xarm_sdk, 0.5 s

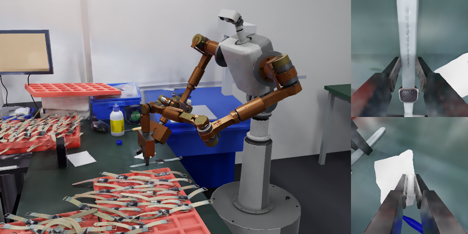R 505 -58 24, 63 25 -73, 37 -93 0, 8. L 538 67 12, 1 0 -100, 0 -100 0, 20. Camera 968 1679 860, -32 -88 -34, -94 34 0
right.set_servo_cartesian([504.6, -58.0, 24.2, 179.9, -43.0, 22.0])
right.set_gripper_position(84)
left.set_servo_cartesian([538.2, 66.8, 12.2, -180.0, -0.4, -0.1])
left.set_gripper_position(205)

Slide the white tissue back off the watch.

right.set_servo_cartesian([520.5, -74.3, 23.2, 180.9, -44.0, 21.7])
right.set_gripper_position(52)
left.set_servo_cartesian([538.3, 66.8, 12.2, -180.0, -0.4, -0.1])
left.set_gripper_position(179)
